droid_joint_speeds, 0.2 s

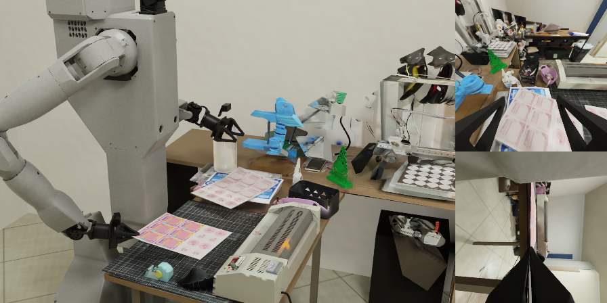R joints 53 -36 29 94 68 -14 -55, 84 -188 5, 94 32 -10, 12 -4 99, 1. L joints -52 4 4 -143 6 22 1, 319 240 265, 93 -3 -37, -3 -100 1, 89. Camera 955 -1659 933, -32 88 -34, 94 34 0

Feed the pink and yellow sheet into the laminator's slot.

[0.00, -0.02, 0.01, 0.02, 0.00, -0.01, -0.01, 1.00, 0.00, 0.00, 0.00, 0.00, 0.00, 0.00, 0.00, 0.01]
